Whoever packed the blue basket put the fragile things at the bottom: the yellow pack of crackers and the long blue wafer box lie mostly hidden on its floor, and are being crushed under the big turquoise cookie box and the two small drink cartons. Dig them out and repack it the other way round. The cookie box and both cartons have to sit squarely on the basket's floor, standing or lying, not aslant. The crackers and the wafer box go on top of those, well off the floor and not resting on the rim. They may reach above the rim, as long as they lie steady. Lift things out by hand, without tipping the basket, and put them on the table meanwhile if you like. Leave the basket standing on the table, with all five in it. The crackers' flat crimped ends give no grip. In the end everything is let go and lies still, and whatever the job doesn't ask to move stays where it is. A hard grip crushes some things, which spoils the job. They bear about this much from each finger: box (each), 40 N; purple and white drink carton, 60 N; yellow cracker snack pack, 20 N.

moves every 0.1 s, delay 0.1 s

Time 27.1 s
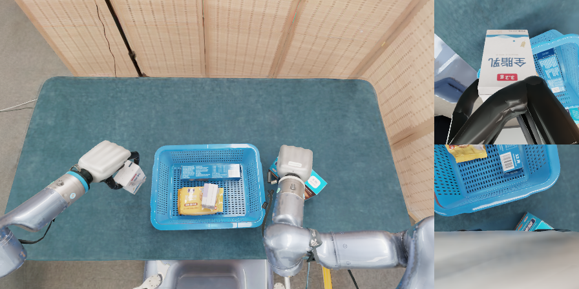C568 R548667298479598503521502598067e579592249 L439663293538589475548504588061e378589213

R486499497501488501500 L485530496500510496500
R486500497500487501500 L487534496500511496500
R492500499500492501500 L494519498500507498500
R491500498500492501500 L496521498500506498500
R486500496500487501500 L497527499501509497500
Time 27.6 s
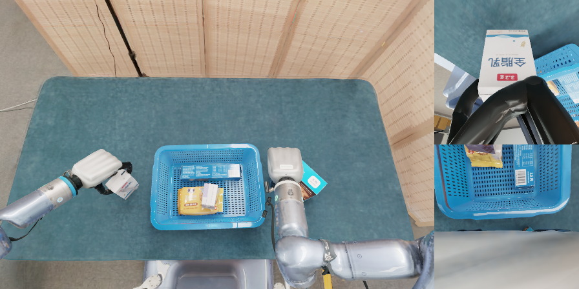C568 R542667296477597499501501600067e583589246 L431676292537588470561502579061e379588216

R486500496500487501500 L493530497499508498500
R484500495500486501500 L499524499499504498500
R479501494500483501500 L503522501e502526501
R477501493499481502500 L503519499e501523498
R478501494499481502500 L500514500
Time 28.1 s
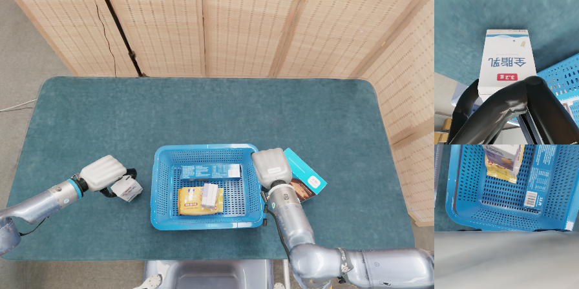C568 R532666294476597492474501596067e588587242 L430690291536587466568500574061e381598220

R478502494500481501500 L500506502500500499521
R477503494500480501500 L500503501500500499521
R477503493499480502500 L500491499500500500509
R479503494499481501500 L501478499
R481503494499483501500e501496498 L499468501
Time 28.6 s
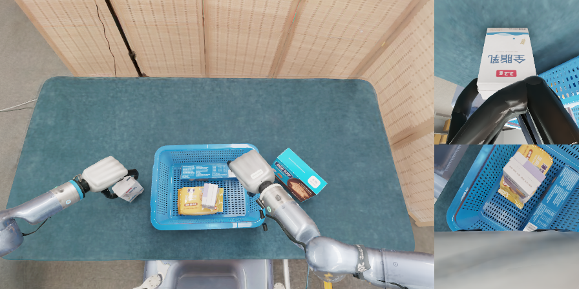C568 R519667290478596483441501581067e593585238 L430689291536587466568500573069e381599220

R482503494499484501500 L498466501
R486503496500487500500 L499471501
R484503496500486501500 L500485501
R480504494499482502500 L500496500
R479505493498480501500
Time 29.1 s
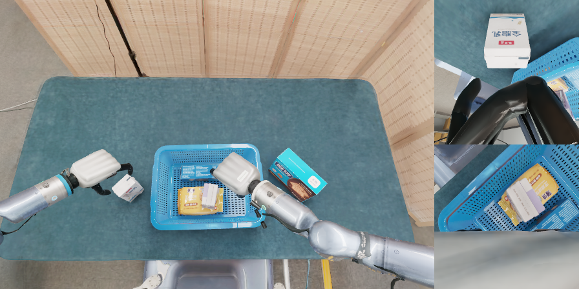C568 R510668287482595476421501561067e593585238 L430677291536587467568500573069e380589218

R481505493498482501500
R486503496499488501500
R489504496499490501500
R490504497500489501500
R490503496499489501500
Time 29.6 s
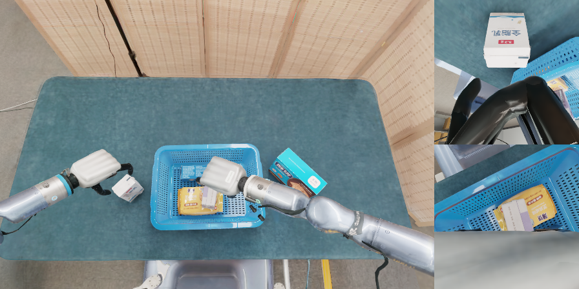C568 R503670285488595470408500539067e591590240 L430677291537587467568499573069e380588218

R493503497499492500500
R494503498500492500500
R494504498499490500500
R494504498499490501500
R493504498499490501500
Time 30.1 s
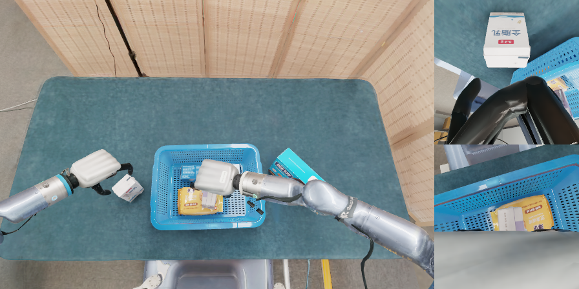C568 R499672284492594467403500523067e589594242 L430677291537587467568499573070e380588218

R496503497499494500500
R498501499
hold
hold
hold
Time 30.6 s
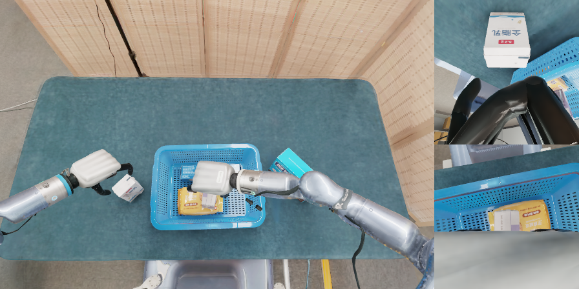C568 R498672284494594466401500516067e587597244 L430677291537587467568500573070e380588218

hold
R501504500
R501507500
R501507500
R502507500
R501507500
R501508500
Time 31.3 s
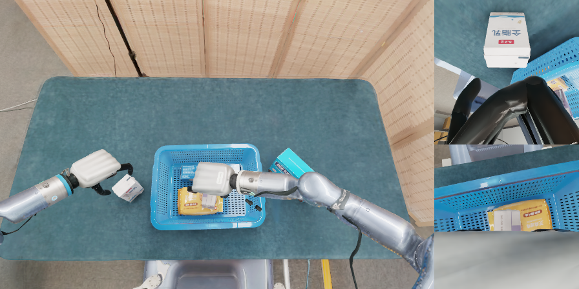C568 R498675284494594466401500516067e587598244 L430677291537587467568500573070e380588218

R501508500
R501509500
R501508500
R501508500
R501508500
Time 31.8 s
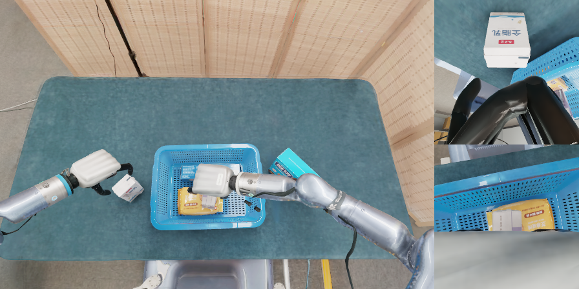C568 R498678283494594466401500516067e586601244 L430677291537587467568500574070e380588218

R501509500
R501509500
R501509500
R501508500
R501505500
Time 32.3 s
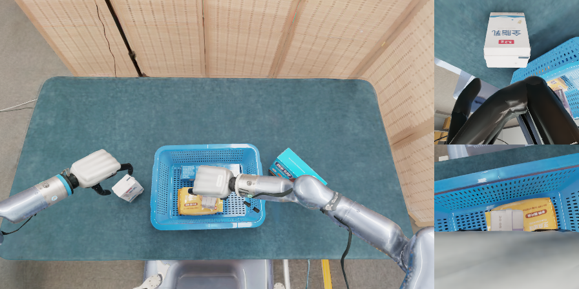C568 R498682284494594466401500516067e586604244 L430677291537587467568500574070e380588218

R501502499
hold
hold
R501501500500501500460
R501501500500501500460
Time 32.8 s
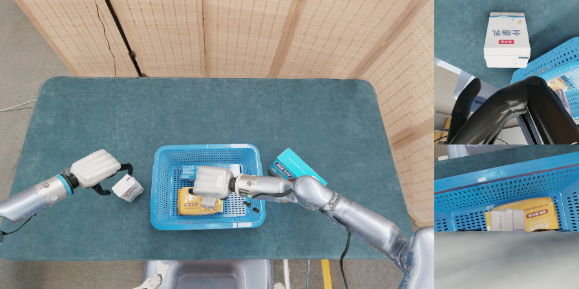C568 R498683283494594466401500516059e586605244 L430677291537587467568500574070e380588218

R500501500500500500478
R500500500500500500493
R500500500500500500494
R500500500500500500494
R500491500500500500504
R500482500
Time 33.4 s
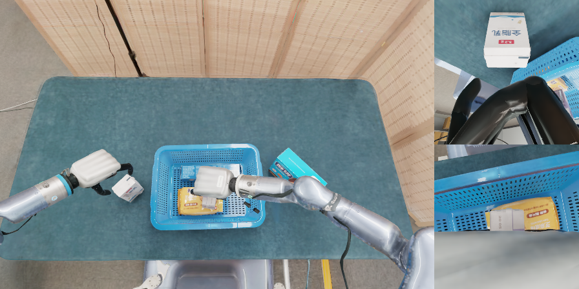C568 R498683283494594466401500517039e586604243 L430677291537587467568500574070e380588218

R499469501
R498461502
R498474503
R499490502
R499499499
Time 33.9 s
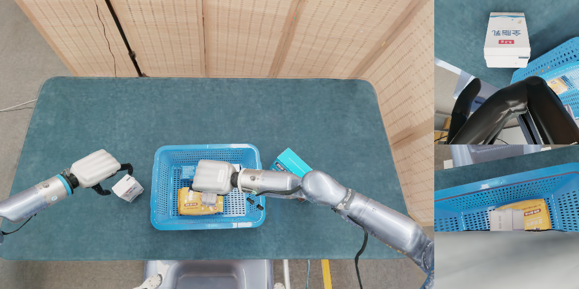C568 R498671284495594466401500517039e588594243 L430677291537587467568500574070e380588218

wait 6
R507495496500505500500
R514491493499510500500
R526491491499512500500
R534492491500513500500
R533493490500513500500
